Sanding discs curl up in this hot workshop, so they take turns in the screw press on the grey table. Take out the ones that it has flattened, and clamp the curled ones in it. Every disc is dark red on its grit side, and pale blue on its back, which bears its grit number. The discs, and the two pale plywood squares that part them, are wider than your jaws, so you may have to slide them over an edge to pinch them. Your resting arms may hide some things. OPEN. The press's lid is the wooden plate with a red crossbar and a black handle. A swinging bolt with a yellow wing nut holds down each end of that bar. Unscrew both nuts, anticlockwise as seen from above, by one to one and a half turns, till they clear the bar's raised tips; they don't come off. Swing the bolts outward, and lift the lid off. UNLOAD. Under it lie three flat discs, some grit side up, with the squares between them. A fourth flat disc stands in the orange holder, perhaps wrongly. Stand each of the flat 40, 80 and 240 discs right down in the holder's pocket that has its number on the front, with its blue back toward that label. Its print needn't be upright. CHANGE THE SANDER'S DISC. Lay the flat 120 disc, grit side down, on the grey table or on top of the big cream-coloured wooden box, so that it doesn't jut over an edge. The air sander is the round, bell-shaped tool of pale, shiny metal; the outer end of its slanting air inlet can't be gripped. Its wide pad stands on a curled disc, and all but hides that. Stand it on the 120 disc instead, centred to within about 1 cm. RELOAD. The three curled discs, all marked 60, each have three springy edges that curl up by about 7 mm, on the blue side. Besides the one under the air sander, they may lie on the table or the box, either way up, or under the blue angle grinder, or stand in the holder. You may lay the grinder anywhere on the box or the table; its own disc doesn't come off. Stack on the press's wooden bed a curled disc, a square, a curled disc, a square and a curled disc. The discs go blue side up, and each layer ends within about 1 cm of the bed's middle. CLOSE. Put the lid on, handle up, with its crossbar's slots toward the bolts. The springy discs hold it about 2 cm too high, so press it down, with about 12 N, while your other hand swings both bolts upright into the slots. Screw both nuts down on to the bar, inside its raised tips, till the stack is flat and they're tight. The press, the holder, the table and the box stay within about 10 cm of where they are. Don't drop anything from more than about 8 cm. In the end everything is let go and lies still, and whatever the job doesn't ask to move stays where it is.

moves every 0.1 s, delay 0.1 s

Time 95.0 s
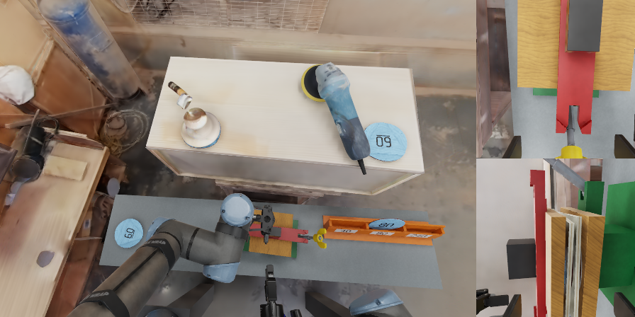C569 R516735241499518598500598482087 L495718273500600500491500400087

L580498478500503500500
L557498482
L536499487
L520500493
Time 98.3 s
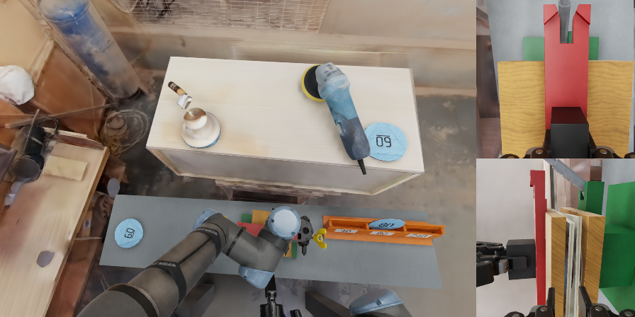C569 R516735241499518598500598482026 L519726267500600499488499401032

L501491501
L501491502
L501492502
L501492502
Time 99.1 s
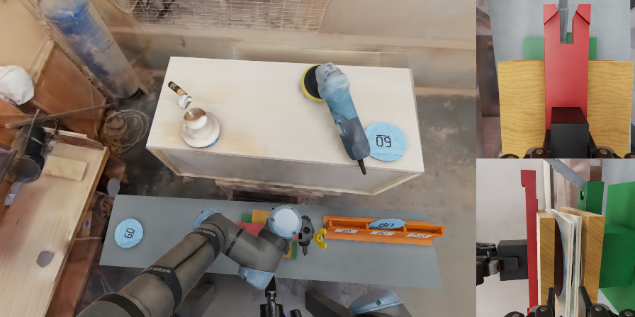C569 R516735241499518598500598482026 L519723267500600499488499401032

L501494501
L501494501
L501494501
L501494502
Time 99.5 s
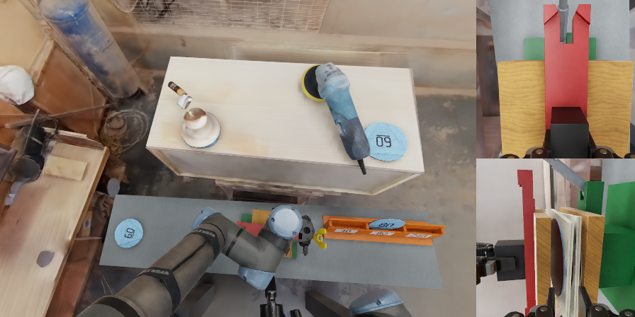C569 R516735241499518598500598482026 L519722267500600499488499401032

L501494502
L501494502
L501494502
L501495502
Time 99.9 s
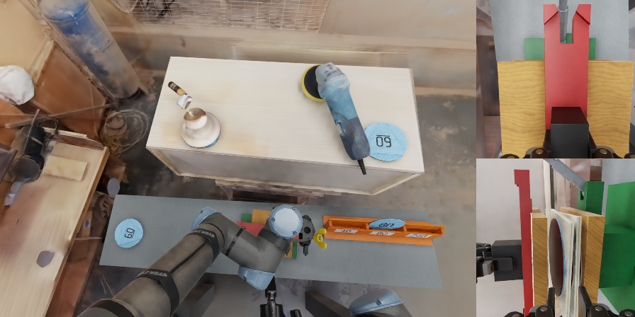C569 R516735241499518598500598482026 L519721267500600499488499401032

L501496502
L501497501
L501498501
L501498501
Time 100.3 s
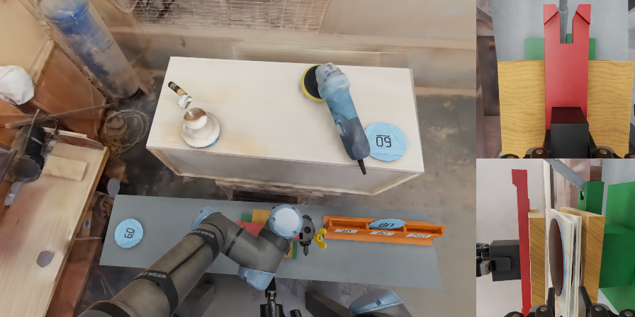C569 R516735241499518598500598482026 L519720267500600499488499401032

hold
hold
hold
hold
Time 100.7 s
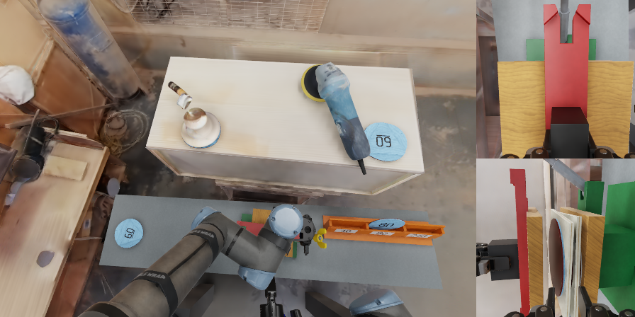C569 R516735241499518598500598482026 L519720267500600500488500401032

hold
L493494505502501501490
L474475519508504505490
L447448536515507510490
L414419550523509517490
L424428542520508515490
L403411542523508520490
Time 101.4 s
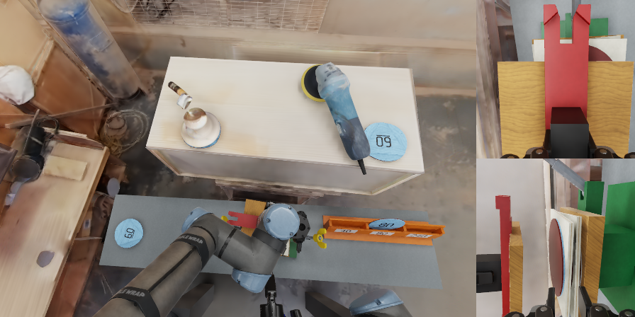C569 R516735241499518598500598482026 L509709275494599511483509402032

L425433528516506516490
L407418525518506521490
L397409518519505524490
L415426512515503520490
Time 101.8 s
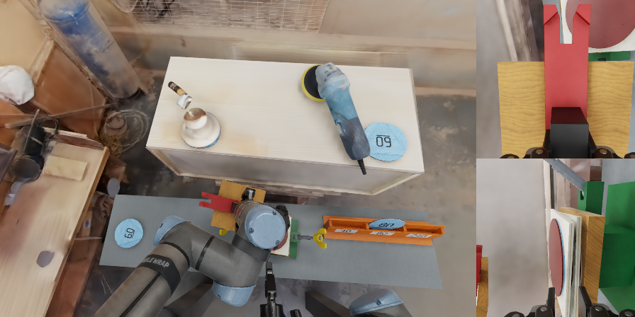C569 R516735241499518598500598482026 L489690283481594528474522406032

L416427506514502521490
L433443501510501517490
L452460499507500513490
L469475498504500508490
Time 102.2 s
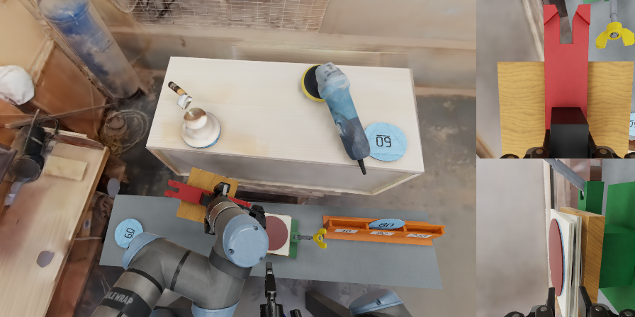C569 R516735241499518598500598482026 L469672286466585539468529410032

L482487498502500505490
L490494499
L495498499
L497500499
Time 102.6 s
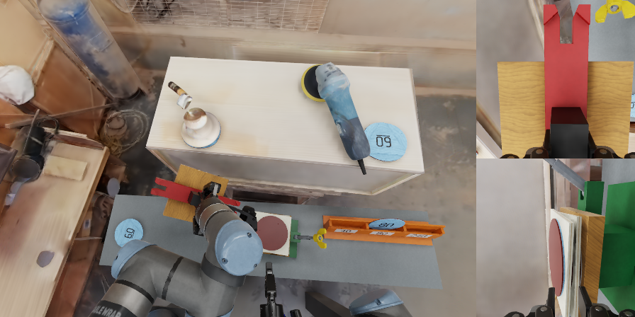C569 R516735241499518598500598482026 L464668285462582542466530411032

L498500500
hold
hold
hold
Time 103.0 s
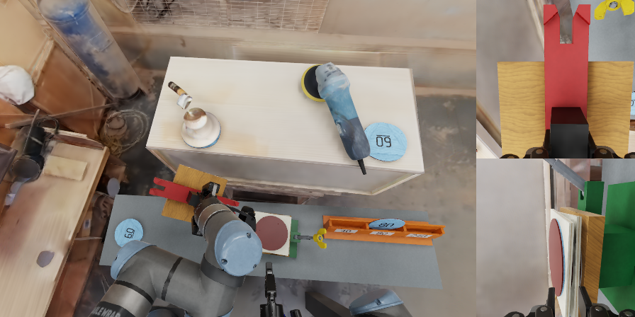C569 R516735241499518598500598482026 L463667285461582542466529411032

L500506502499500499490
L498519508497499498490
L495540516493498496490
L489565524489496494490
L483591529486495491490
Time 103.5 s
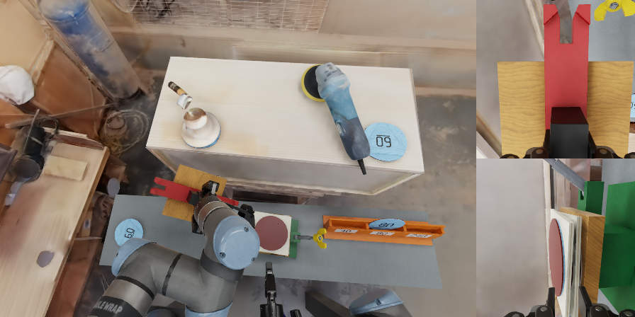C569 R516735241499518598500598482026 L462672287462584539467527410032

L475614530483493488490
L469632526481492485490
L474606517485493488490
L471612510485492486490
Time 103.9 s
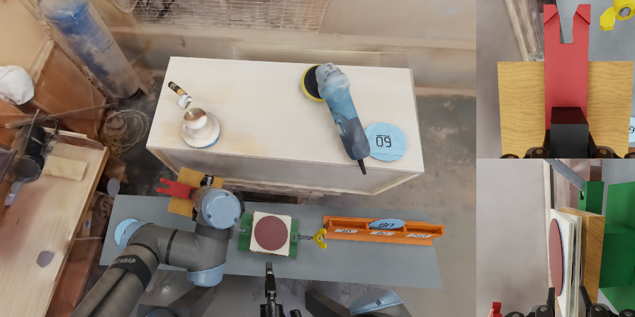C569 R516735241499518598500598482026 L457696294468591526474517405032

L469616501485492484490
L467625493485491481490
L475599491489492484490
L477597484490492483490
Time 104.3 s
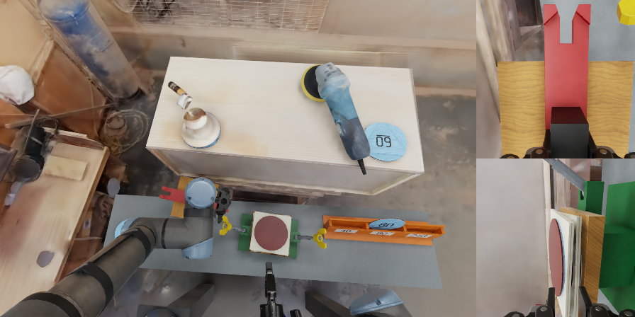C569 R516735241499518598500598482026 L450724295478597512482508402032

L481590479491492483490
L483585476492492483490
L487574475494492485490
L491556479495494488490
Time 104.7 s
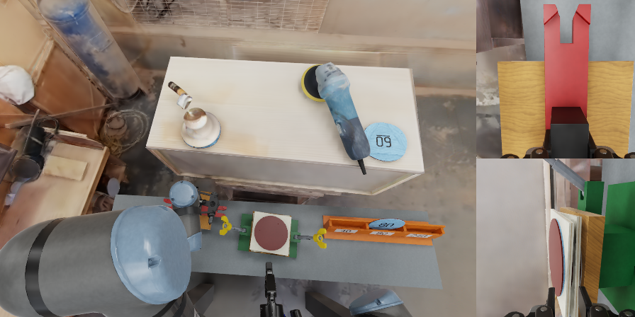C569 R516735241499518598500598482026 L444746291491600503489502401032

L495537486497496492490
L498521491498498495490
L500511496499499497490
L500506498
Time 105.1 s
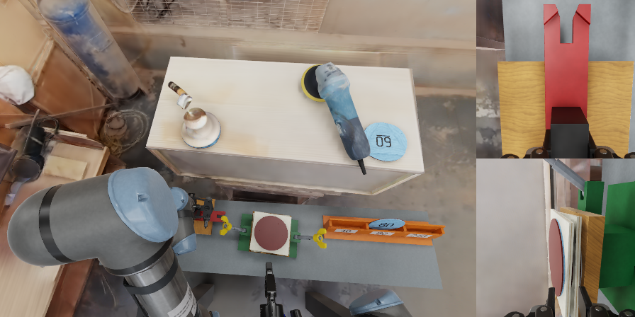C569 R516735241499518598500598482026 L442757287499600500493499400032

L501503499
hold
hold
hold
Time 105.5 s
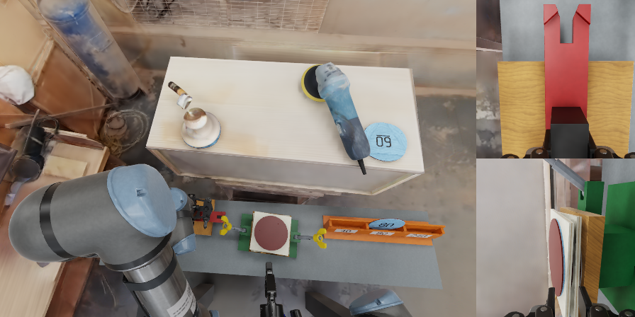C569 R516735241499518598500598482026 L442758287500600499494499400032

L500504500
L500508500
L500511500
L500512501
L500509501
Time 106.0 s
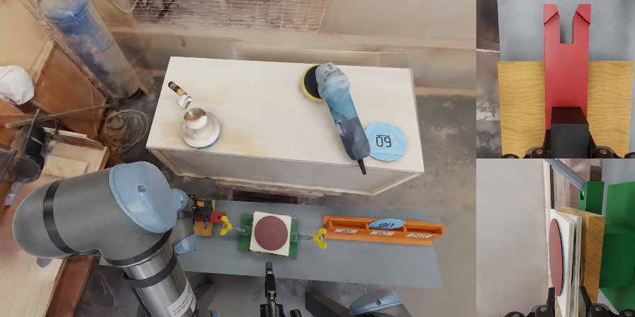C569 R516735241499518598500598482026 L443760286501600499494499400032

L500507501
L500504501
L500502501
L500500501501500500517
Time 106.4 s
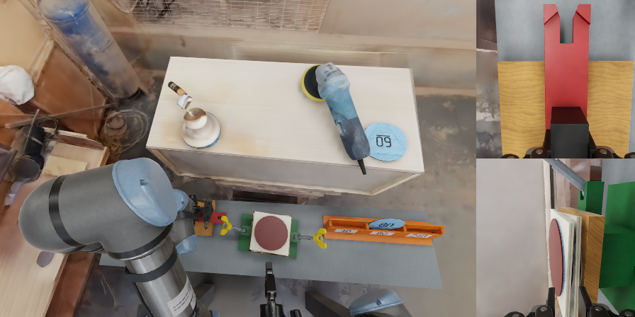C569 R516735241499518598500598482026 L443762286501600499494499400032

L500500501501500500516
L500499501500500500528
L500499500500500500528
L499493500500500500528
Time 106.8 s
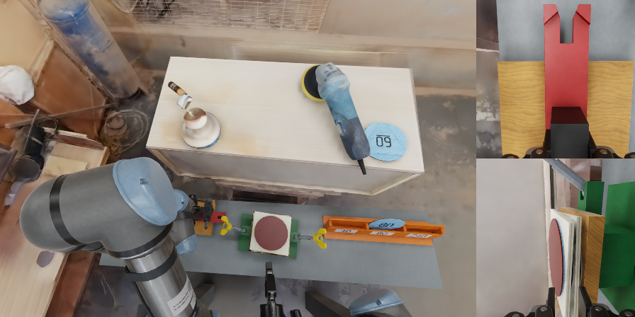C569 R516735241499518598500598482026 L443762287501600500494500400039

L499487499500500500513
L499482500500500500506
L500478500
L500476500
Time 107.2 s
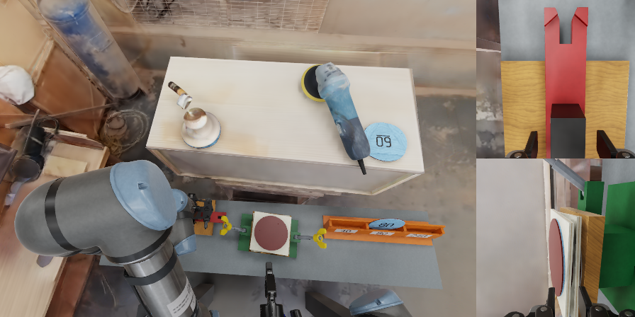C569 R516735241499518598500598482026 L443759287501600500494500400059

L500480500
L500479500500500500460
L500479499500500500460
L500483499500500500460
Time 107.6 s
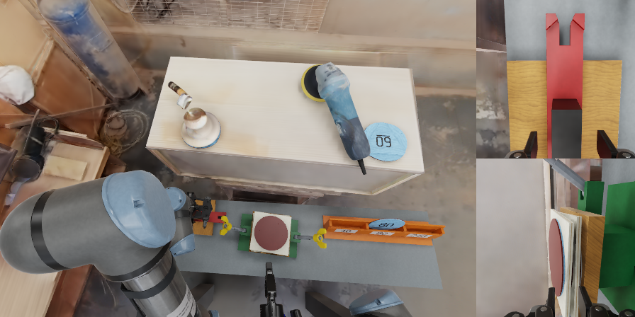C569 R516735241499518598500598482026 L443754287501600500494500400060

L500487499
L500492500500500500461
L500496500500500500476
L500498500500500500491
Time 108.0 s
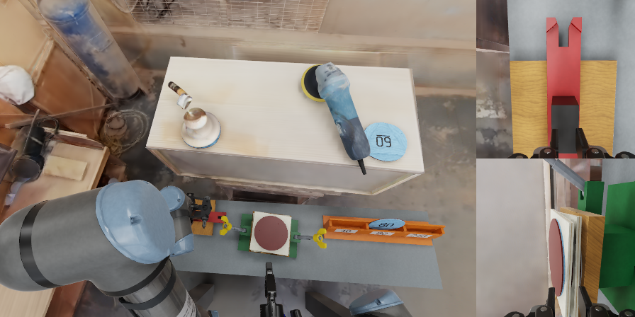C569 R516735241499518598500598482026 L443751287501600500494500400020

L500499500500500500492
hold
hold
hold
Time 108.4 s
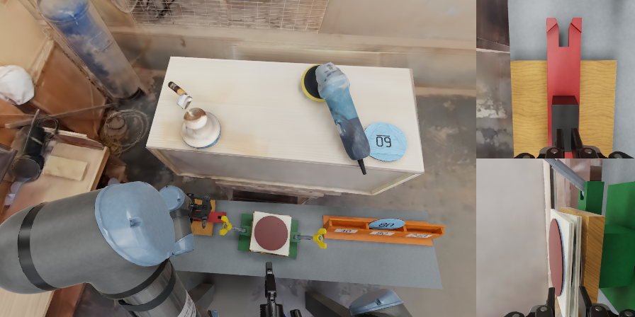C569 R516735241499518598500598482026 L443750287501600500494500400011

L520488511505499497500
L566459531517499487500
L614427543528501476500
L605432538525501478500
L605430529523502477500
L573450516515502484500
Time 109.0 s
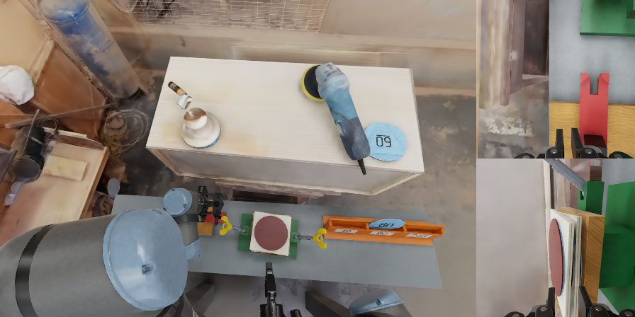C569 R516735241499518598500598482026 L462738295514598517495518402012

L547467508510502489500
L526481504505501494500
L513491502503501497500
L506496501
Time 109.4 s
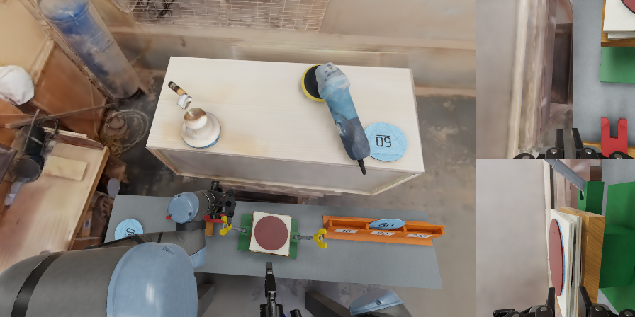C569 R516735241499518598500598482026 L476729298525593526496528404012

L503498501
hold
hold
hold
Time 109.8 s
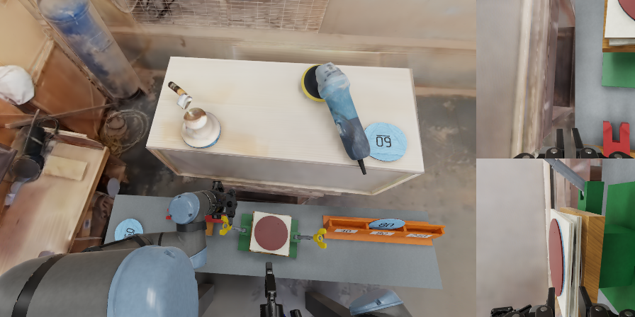C569 R516735241499518598500598482026 L477728298526593527496529404012

hold
L510503499498501497500
L539508495492504491500
L576513487484508481500
L611514476475510473500
L633511465468511469500
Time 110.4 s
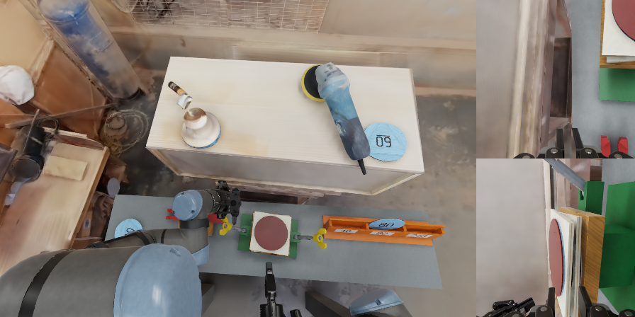C569 R516735241499518598500598482026 L485729297533592521495524403012

L608507469473509475500
L601502467473508477500
L578499472478506483500
L554498479484504488500
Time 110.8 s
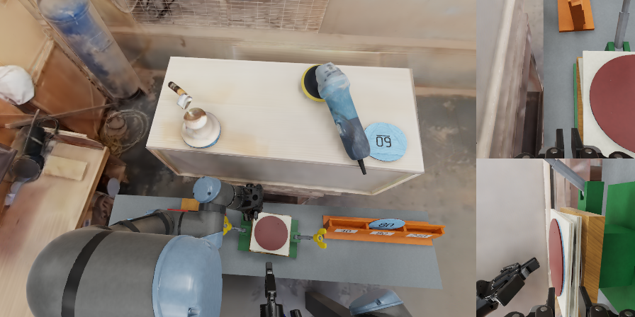C569 R516735241499518598500598482026 L513731290554584497490503401012

L534498486490502493500
L518499492494501496500
L509500496497500498500
L504501498
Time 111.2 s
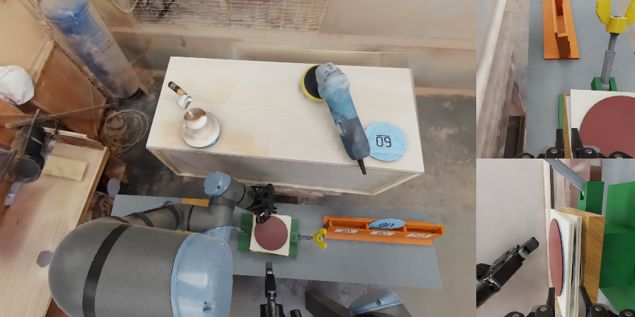C569 R516735241499518598500598482026 L523731286560579487487494401012

hold
hold
hold
hold
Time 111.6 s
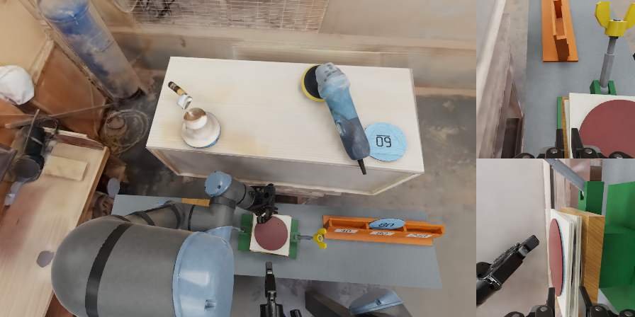C569 R516735241499518598500598482026 L524731286561578486487493401012

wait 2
R501500505 L499504500500500501488
R501499510 L498509499500500501488
R502499515 L498512499500500501488
R502499519 L499515499
